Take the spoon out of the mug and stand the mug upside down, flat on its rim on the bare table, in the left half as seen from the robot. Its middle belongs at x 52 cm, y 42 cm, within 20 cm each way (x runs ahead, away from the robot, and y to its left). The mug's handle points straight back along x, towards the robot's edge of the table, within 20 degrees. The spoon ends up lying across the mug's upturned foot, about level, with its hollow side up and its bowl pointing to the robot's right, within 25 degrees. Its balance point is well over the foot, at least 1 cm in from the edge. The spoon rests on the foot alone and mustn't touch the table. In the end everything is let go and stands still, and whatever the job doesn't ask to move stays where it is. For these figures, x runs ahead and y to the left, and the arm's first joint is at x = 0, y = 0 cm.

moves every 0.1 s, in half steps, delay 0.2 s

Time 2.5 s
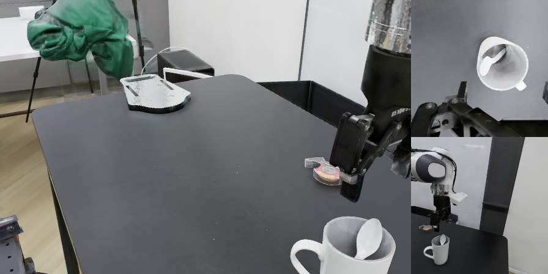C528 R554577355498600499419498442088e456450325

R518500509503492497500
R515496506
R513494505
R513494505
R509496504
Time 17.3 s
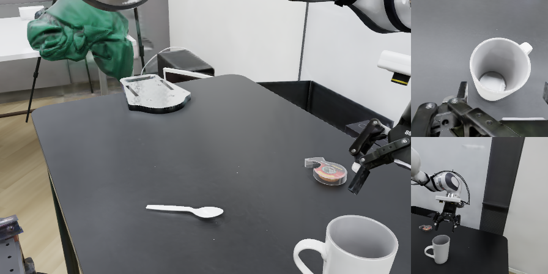C528 R559587358450576460438500579088e487503349

hold
hold
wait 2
R493518496500498500500
R484534490500496500500
R474546481500494502500
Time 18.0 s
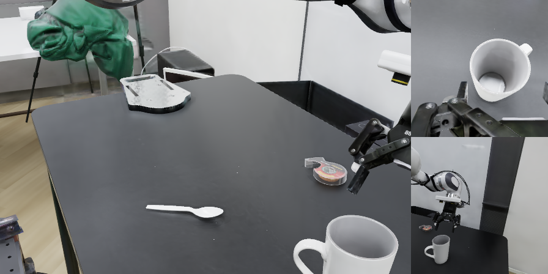C528 R559588358450577460438500578088e487502350

R467546475498494501500
R472530478
R475520475
R480512474
R482510475
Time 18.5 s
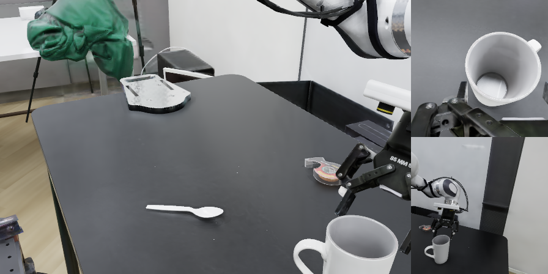C528 R555597357450576459436499577088e485500352

R486508476
R489504479
R490502481
R492504483
R492504483
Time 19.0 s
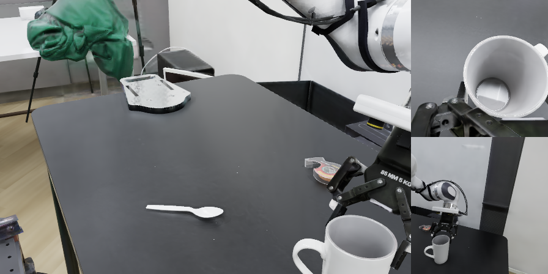C528 R552601354450576459436499577088e483497353

R492506482
R496502484
R499498487
R503492488
R504490491
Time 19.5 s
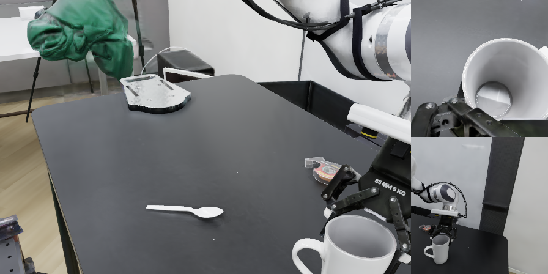C528 R550603353450576459436499577088e482496353

R504490491
R504492493
R503496495
hold
hold
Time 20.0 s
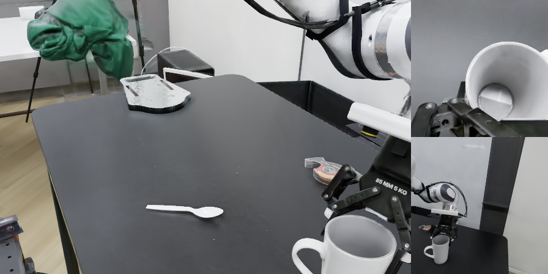C528 R550602352450576458435500576088e482495353

hold
hold
R500502500500500500460
R500502500500500500460
R500502500500500500460
R500502500500500500460
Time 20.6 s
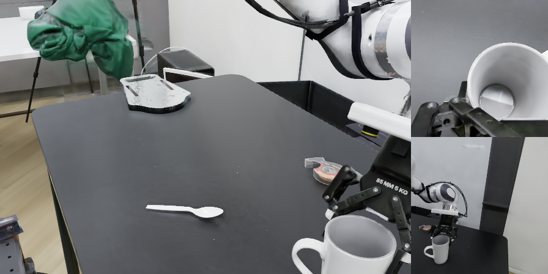C528 R550602352451576458435500576083e482495353

R500502500500500500460
R500502500500500500460
R500480502506496500490
R499458504513494497490
R496452515528488495490
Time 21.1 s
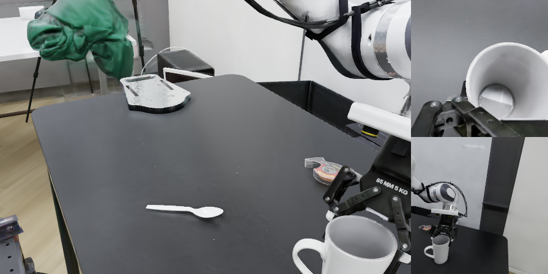C528 R551602352451576458435500576083e481493353

R487446528539484492490
R477452542548482492490
R466460553551482493490
R458472559553482493490
R457482561555482494490
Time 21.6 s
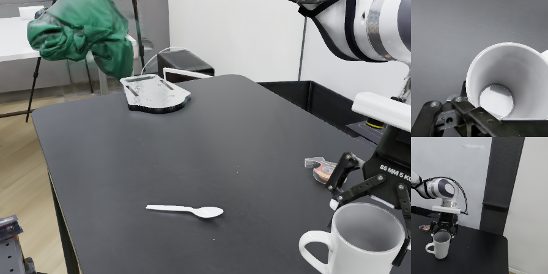C528 R552597355461586468426490566083e476483351

R459488562555482494490
R462488560555482494490
R468488560556482492490
R472486561558482492490
R476486560558482490490
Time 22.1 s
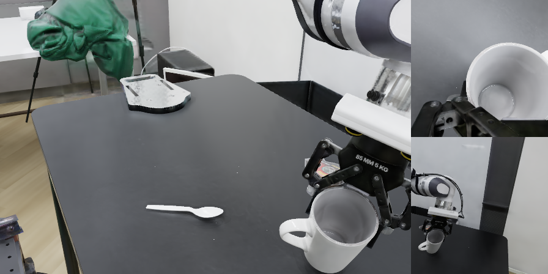C528 R547599365468594491416476549083e471471346

R479484559558482490490
R483486558556480490490
R486486556556480490490
R488490557556482490490
R489492557556482490490
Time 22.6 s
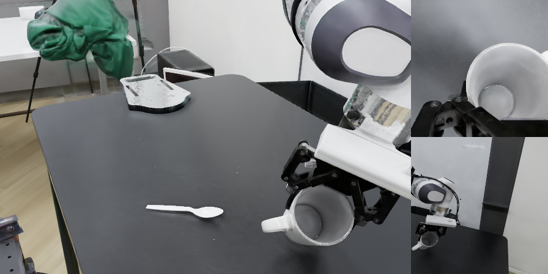C528 R542602374473595517409469526083e470465340

R494496554556482490490
R497498553557482488490
R502504548557482488490
R508512543557482488490
R516520535555482487490
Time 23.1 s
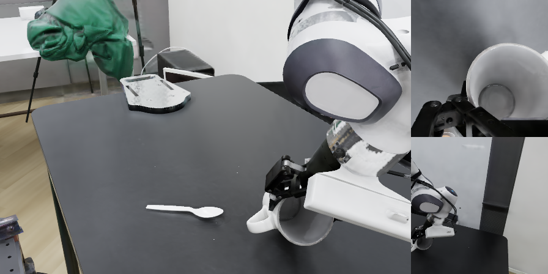C528 R537605382473586543405469502083e473466335

R519522530550484490490
R522516528545488493490
R526508529536492497490
R531500533527498499490
R531500533521500499490
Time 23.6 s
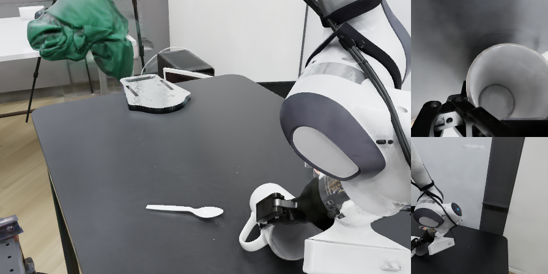C528 R535612383472576559404477485083e479470330

R529502532516502500490
R527506530516502500490
R528508528516502502490
R529506524514502502490
R529502524512504501490
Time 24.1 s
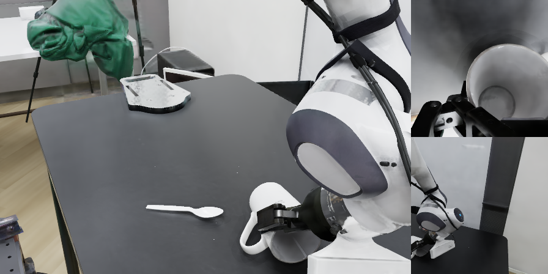C528 R535614384472574562404478482083e482472329

R527498523512504501490
R527496523512504501490
R527494523512504501490
R527494523512504501490
R526494519510504501490
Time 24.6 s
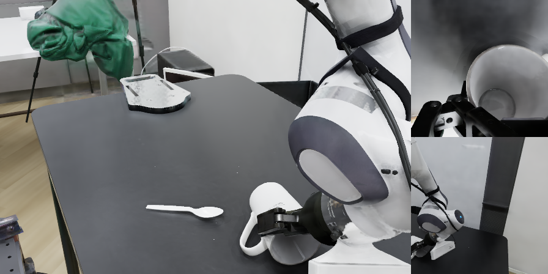C528 R536615384471573562404479481083e483474329

R523494516508504502490
R517496513508502502490
R511496507
R505496503
hold
